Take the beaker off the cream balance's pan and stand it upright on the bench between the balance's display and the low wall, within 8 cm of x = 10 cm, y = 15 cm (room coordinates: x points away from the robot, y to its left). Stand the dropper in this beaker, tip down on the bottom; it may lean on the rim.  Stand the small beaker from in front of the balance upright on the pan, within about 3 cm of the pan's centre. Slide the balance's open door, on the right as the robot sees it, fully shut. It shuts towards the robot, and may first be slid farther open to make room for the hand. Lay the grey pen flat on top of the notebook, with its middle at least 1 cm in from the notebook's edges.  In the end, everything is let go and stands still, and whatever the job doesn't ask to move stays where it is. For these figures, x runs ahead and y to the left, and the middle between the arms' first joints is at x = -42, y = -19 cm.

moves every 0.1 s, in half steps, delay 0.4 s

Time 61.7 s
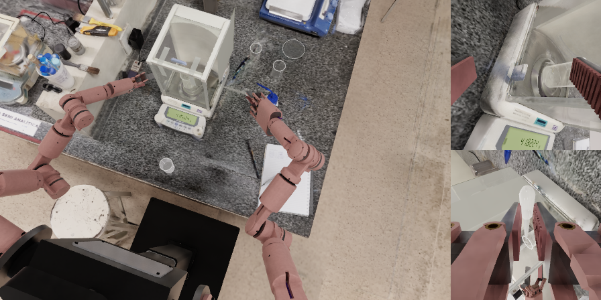C574 R517743368468557576490577438011e519729255 L425767398561557555569428499081e343747302

L506500498
L506500498
L504500499
L504500499
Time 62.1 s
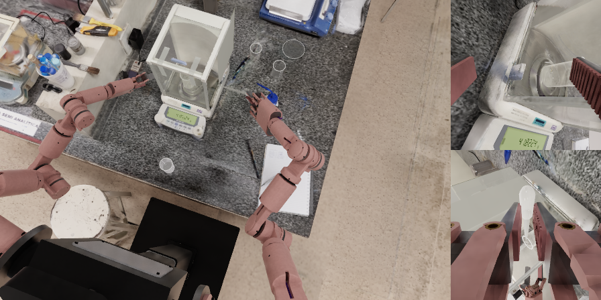C574 R517743368468557576490577438011e519729255 L426767398561557555569427499081e343747302

L506500498
L504500499
L504500499
L504500499
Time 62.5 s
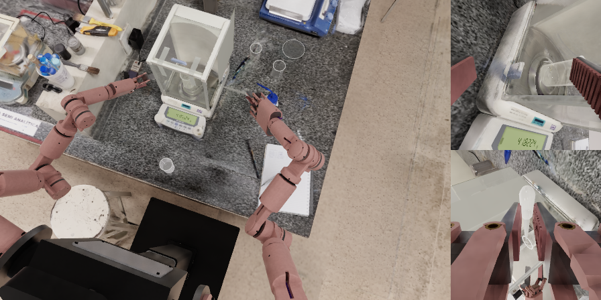C574 R517743368468557576490577438011e519729255 L427767398561557555569427499081e344747302

L506500498
L500500500
L500500500
hold
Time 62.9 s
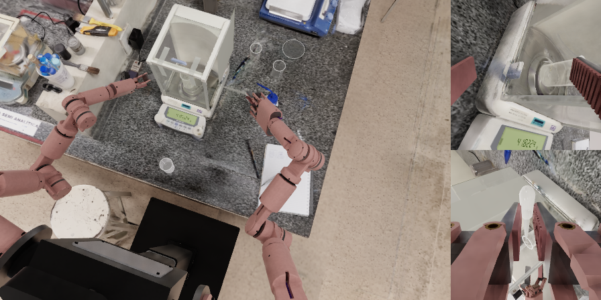C574 R517743368468557576490577438011e519729255 L427767398560557556569428500081e344747302

hold
L503500503
L506500506
L509500514
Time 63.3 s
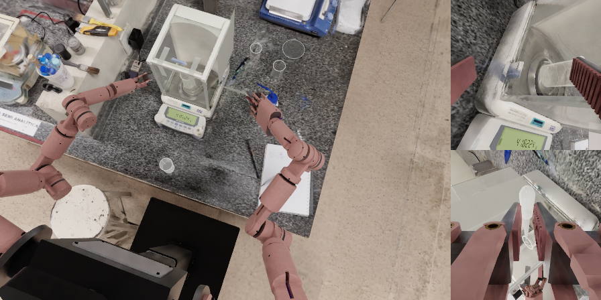C574 R517743368468557576490577438011e519729255 L427767398560557556569427500081e345746302

L512500521
L513500525
L513500525
L511498526
L511498524
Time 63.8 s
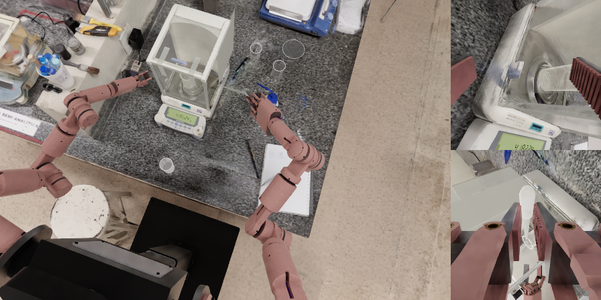C574 R517743368468557576490577438011e519729255 L428767400560557556569427501081e345745304

L511500519
L512500521
L512498523
L512498523
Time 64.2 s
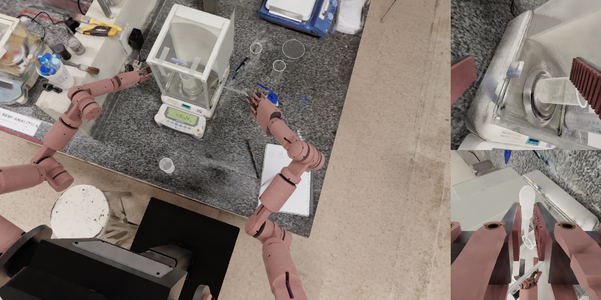C574 R517743368468557576490577438011e519729255 L430767406560557556569427501081e347742308

L513498525
L511498524
L512500523
L513498525
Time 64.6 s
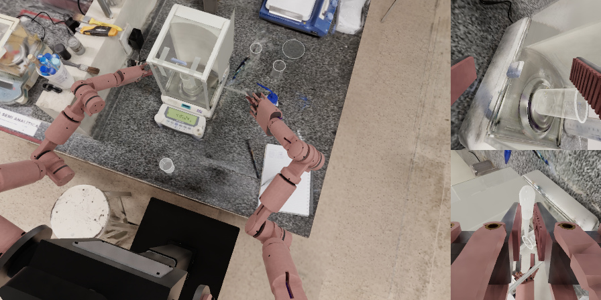C574 R517743368468557576490577438011e519729255 L432767411560557556568427501081e349739312

L510498518
L510498516
L512500521
L512500523
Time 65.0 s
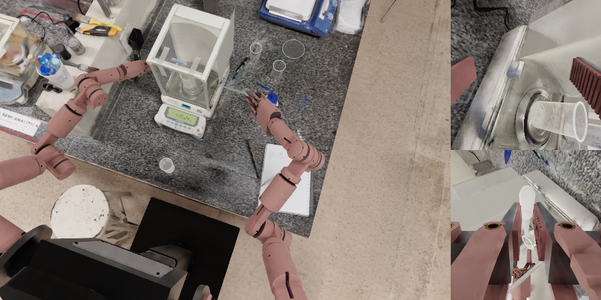C574 R517743368468557576490577438011e519729255 L434767417560557556568427501081e350735316

L512498523
L513498525
L513498525
L512498523
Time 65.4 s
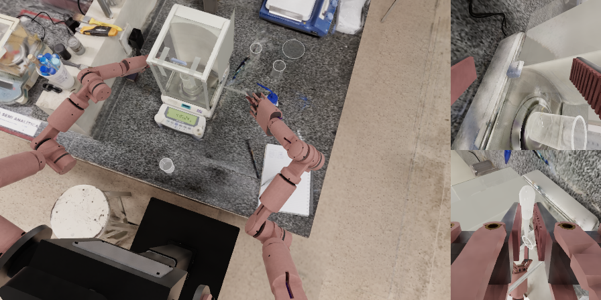C574 R517743368468557576490577438011e519729255 L436767422560557556568427501081e352731320

L510500516
L494484506501502502479
L479470501501502502479
L475462483502500499469
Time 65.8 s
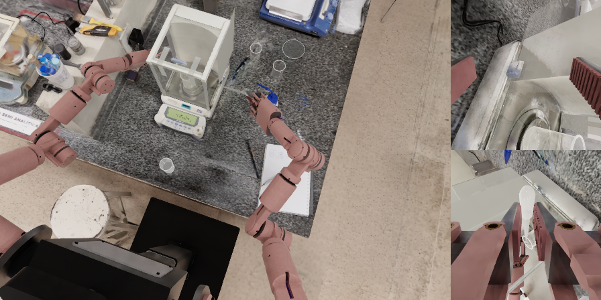C574 R517743368468557576490577438011e519729255 L438767427560557556568427501081e354725324

L477456470502500499483
L489472481500500500491
L497496497
hold
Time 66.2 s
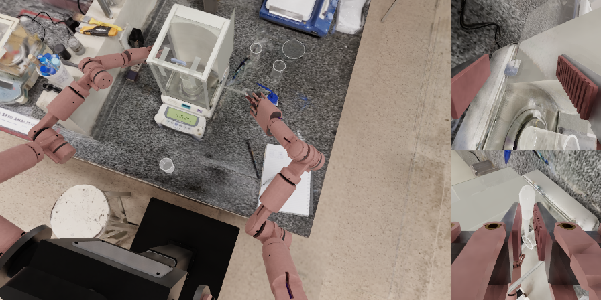C574 R517743368468557576490577438011e519729255 L437763427561558555569428500058e354724326

hold
hold
hold
L499510496496502499500e502498499
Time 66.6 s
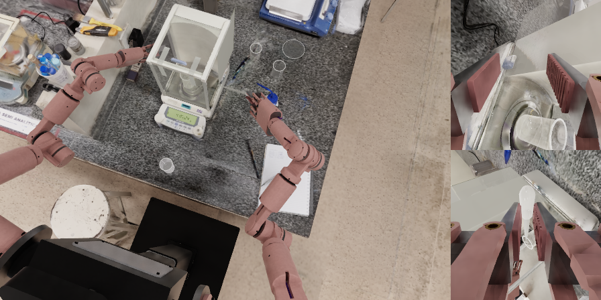C574 R517743368468557576490577438011e519729255 L435759424561558555569428500044e351727324

L502532482482506498500e512488504
L514546457468514494500e524476508
L540538427460522484500e533466510
L565514409463528475500e533466510
L572486411471528472500e530468506
L551478440483516481500e518480504
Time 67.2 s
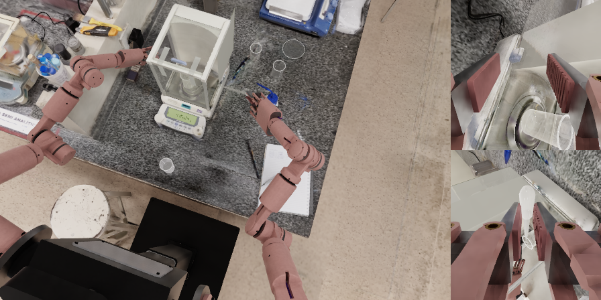C574 R517743368468557576490577438011e519729255 L435764421563562547569427504044e353725325

L524484477493506492500e509494501
L503498497
hold
hold
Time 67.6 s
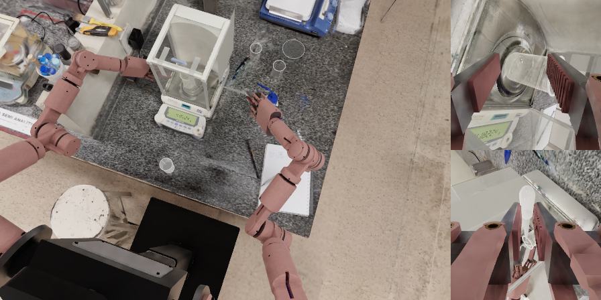C574 R517743368468557576490577438011e519729255 L447766403579559518558419510044e359718327

hold
L513502500
L522506501
L524506502
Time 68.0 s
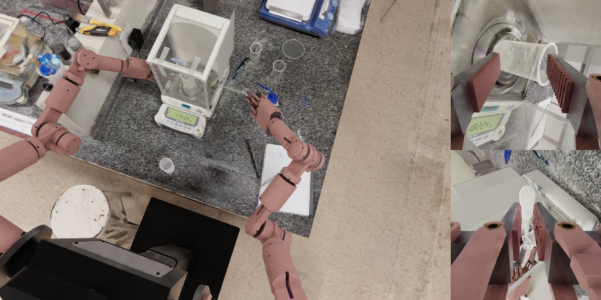C574 R517743368468557576490577438011e519729255 L449765401581557515556418511044e360717327

L522506501
L513510500
L506514500
L504512501
L503504501500500500478
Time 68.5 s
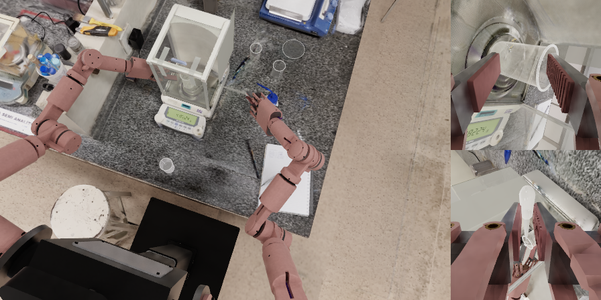C574 R517743368468557576490577438011e519729255 L452767401580557516556418511044e362714328

L500500500500500500478
L500500500500500500486
hold
hold
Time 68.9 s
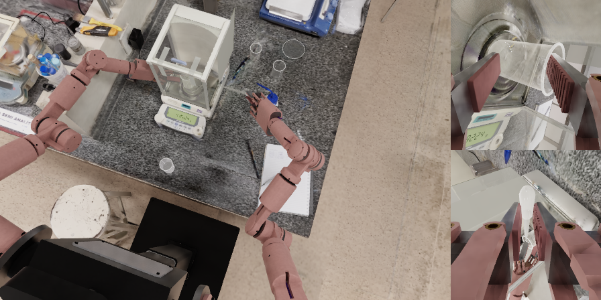C574 R517743368468557576490577438011e519729255 L455769401581557515556418511041e363712329

hold
hold
L500500500500500500478
L500500500500500500478
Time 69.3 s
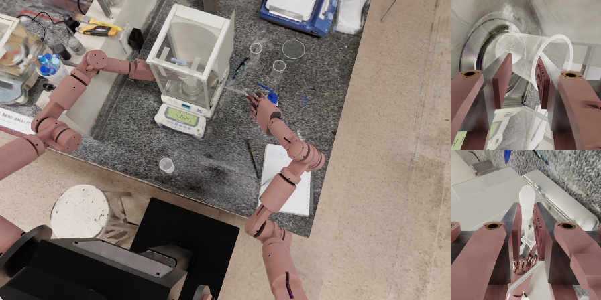C574 R517743368468557576490577438011e519729255 L455769401581557515556418511022e363712329

L500500500500500500489
hold
hold
hold
L498488501
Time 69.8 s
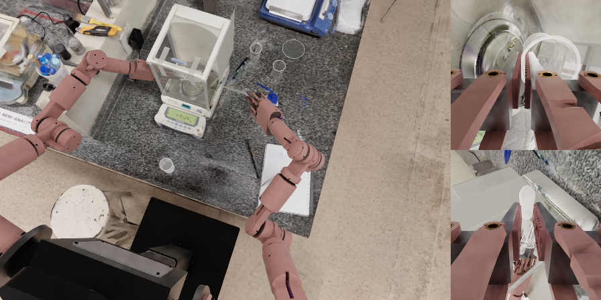C574 R517743368468557576490577438011e519729255 L455769401581557515556418511004e363712329

L496476501
L488466502
L482462502
L490478501
L498496501
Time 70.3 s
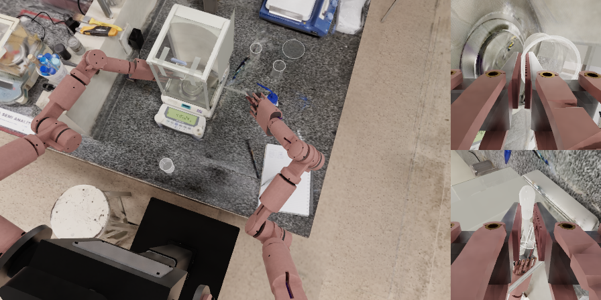C574 R517743368468557576490577438011e519729255 L454768401581557515556418511004e363712329

hold
hold
hold
hold
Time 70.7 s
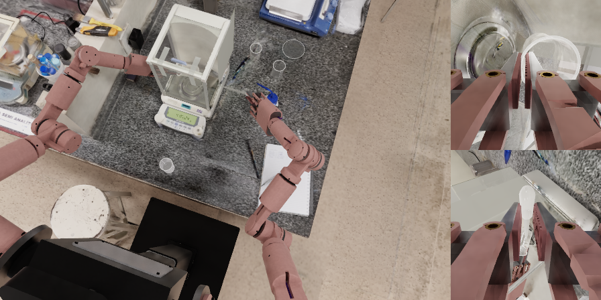C574 R517743368468557576490577438011e519729255 L452761401581557515556418510004e362714328

L485492505501500504498e494500502
L446478515508504516498e482494510
L396460530513504531498e468484522
L362450536515500541498e459478527
L349446534514496546497e457476528
L361448532514492540497e462476524
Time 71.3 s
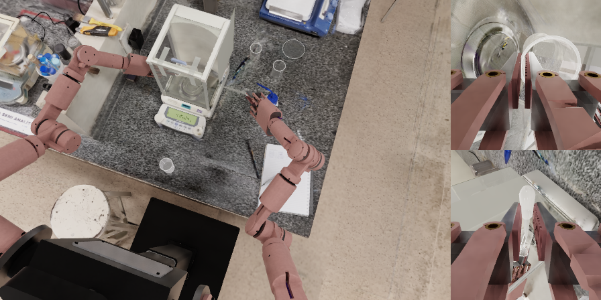C574 R517743368468557576490577438011e519729255 L449761402579560515559420510004e360714329

L410462521511492524497e475486513
L465484508503496509497e491494505
L494496502
hold
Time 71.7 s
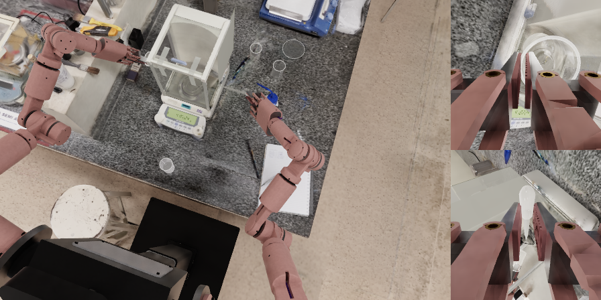C574 R517743368468557576490577438011e519729255 L420751409557579522580441503004e353710334

hold
hold
L499508492499502504497e497504499
L498532471498508513497e495512498
